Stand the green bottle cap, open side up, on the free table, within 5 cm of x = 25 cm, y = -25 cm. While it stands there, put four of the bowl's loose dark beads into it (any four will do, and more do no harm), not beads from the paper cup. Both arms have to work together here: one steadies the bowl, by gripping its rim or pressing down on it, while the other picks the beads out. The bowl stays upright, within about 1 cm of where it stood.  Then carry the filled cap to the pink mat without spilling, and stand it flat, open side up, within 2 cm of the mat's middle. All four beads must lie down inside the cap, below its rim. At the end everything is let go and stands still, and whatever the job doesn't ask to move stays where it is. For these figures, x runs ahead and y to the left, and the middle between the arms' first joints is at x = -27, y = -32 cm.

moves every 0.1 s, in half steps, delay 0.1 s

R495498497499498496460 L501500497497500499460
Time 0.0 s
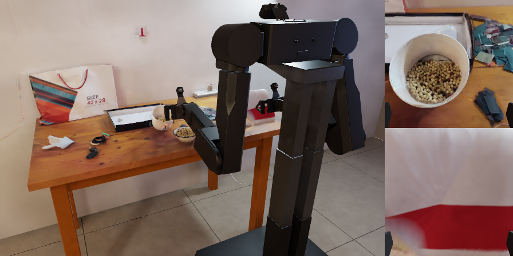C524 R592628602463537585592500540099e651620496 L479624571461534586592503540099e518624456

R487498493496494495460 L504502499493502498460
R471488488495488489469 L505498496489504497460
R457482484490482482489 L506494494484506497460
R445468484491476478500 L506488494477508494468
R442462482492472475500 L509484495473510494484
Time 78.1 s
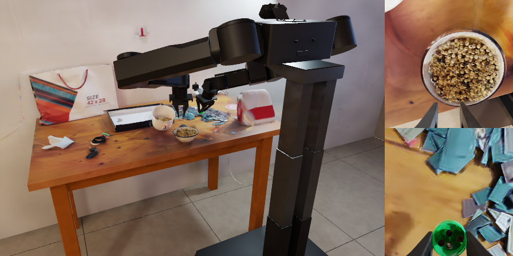C524 R512638609473592528572500569028e595569591 L487625556499600508600500508018e446550495

R545488570502510499500e540500513
R545492570503512501500
R544498562500508500500
R557498576500512500500
R551496570502512499500
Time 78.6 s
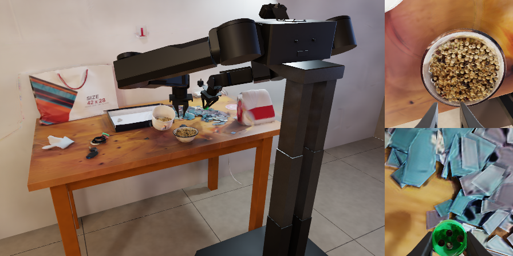C524 R519637622473592529574500567028e602568594 L487625556499600508600500508018e446550495

R549494569502510499500
R545488570501508502500
R556484585503512501500
R553484578504512501500
R554486571504512501500
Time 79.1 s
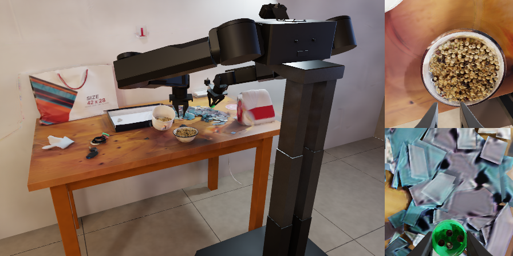C524 R530638636476592531578500563028e608567596 L487625556499600508600500508018e446550495

R550488566503510501500
R562486577503512501500
R555482569502512499500
R559482568504512499500
R556484564503510501500e531498505
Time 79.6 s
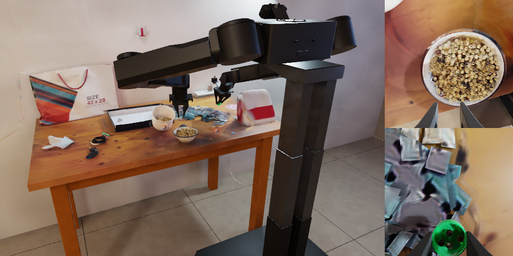C524 R539638646477592532580500560028e613565597 L487625556499600508600500508018e446550495

R568486571503512501500e535498504
R563492560503514501500
R570504551499512498500
R566502551500508500500
R570500558502512499500
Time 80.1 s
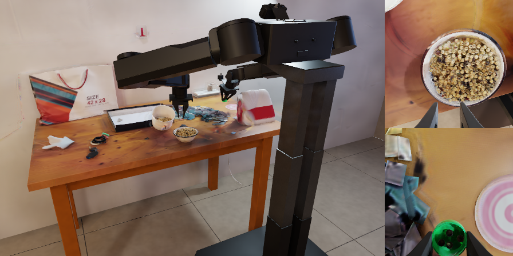C524 R549638657477592533582500557028e617564598 L487625556499600508600500508018e446550495

R572504555502512499500
R558508545503510501500
R549508537501508502500
R540506527500506500500
R539510524499508498500
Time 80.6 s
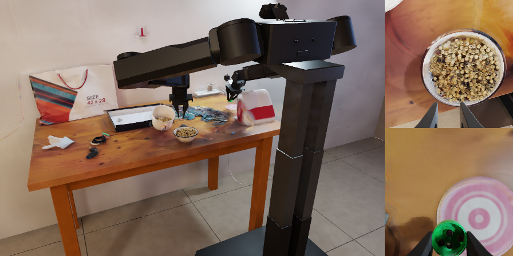C524 R558640664478591534584500554028e618564598 L487625556499600508600500508018e446550495

R529510518
R524512516
R518512511
R511510507
R506510505
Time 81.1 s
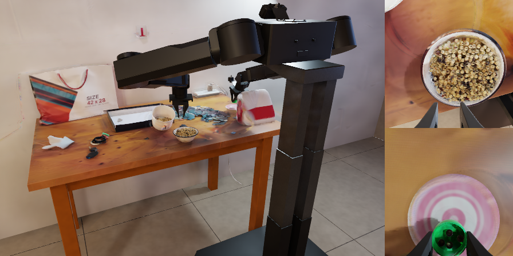C524 R564643668480592535586499551028e618565598 L487625556499600508600500508018e446550495

R506510506
R505506503
hold
hold
hold
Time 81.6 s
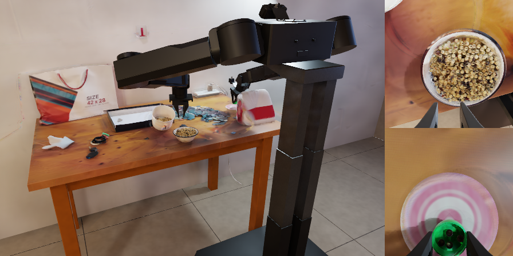C524 R565645668480592535586499551028e617565597 L487625556499600508600500508018e446550495

hold
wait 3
R501506502
R501514502
R501524502497502499500
R497532499
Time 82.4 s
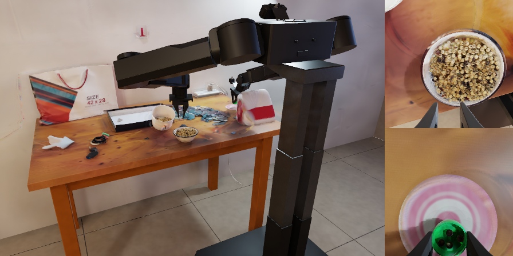C524 R565647669479592534586500552028e615566597 L487625556499600508600500508018e446550495

R497528499
R504522499
R506514500
R504510501
R497506499499498498520
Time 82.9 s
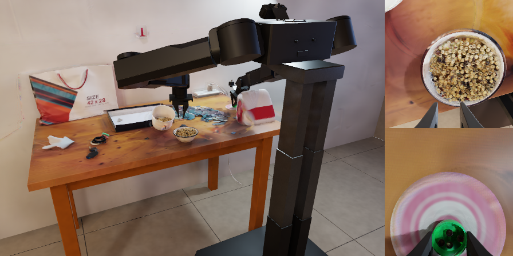C524 R565651669480592534586500551028e610567596 L487625556499600508600500508018e446550495

R497504497499498498520
R497494499499500498513
R497486499
R494476500
R503470503
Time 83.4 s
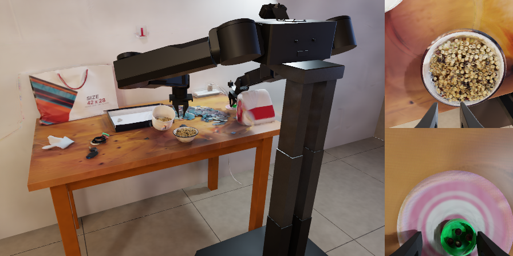C524 R563650668480592533586501551047e610566596 L487625556499600508600500508018e446550495

R508450506497500497500
R503434501494498495500
R489410505495498497500
R487402504494496495500
R491426505497496497500
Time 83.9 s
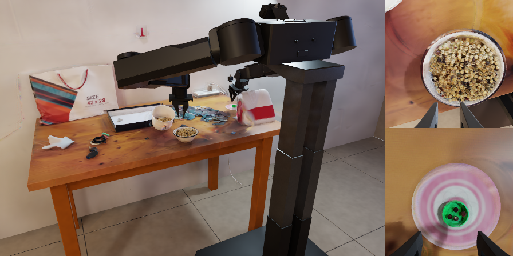C524 R563637665485596525586501551047e617562598 L487625556499600508600500508018e446550495

R498450507
R506478505
R510490505
R510496505
R510496505
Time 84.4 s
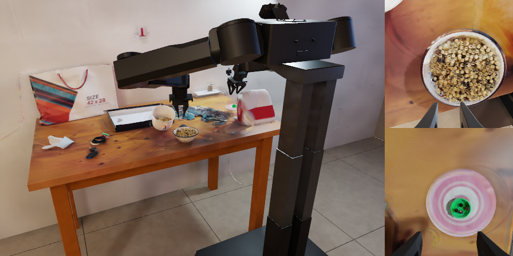C524 R561631666484596524586501552047e618558600 L487625556499600508600500508018e446550495

R512496505
R513496507
R510498505
R506496505
R501496504
R501496504
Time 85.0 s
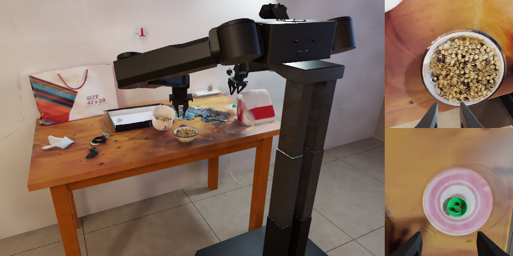C524 R563631666485596524586500552047e619558600 L487625556499600508600500508018e446550495

R501496504
hold
hold
hold
hold
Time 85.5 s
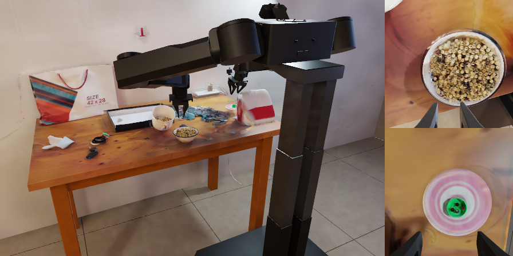C524 R563630666485596525586500552047e619557600 L487625556499600508600500508018e446550495

hold
hold
hold
hold
hold
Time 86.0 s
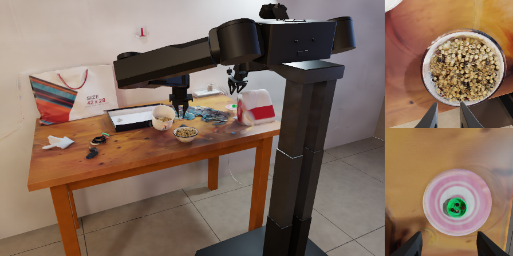C524 R562630666485596525586500552047e619557600 L487625556499600508600500508018e446550495

hold
hold
hold
hold
hold
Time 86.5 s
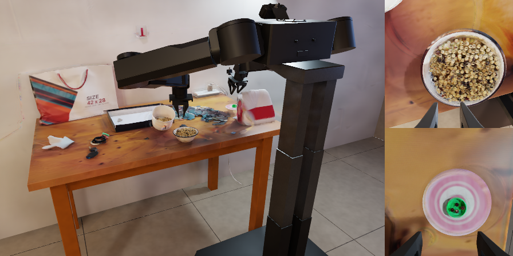C524 R563630666485596525586500551047e619557600 L487625556499600508600500508018e446550495

done
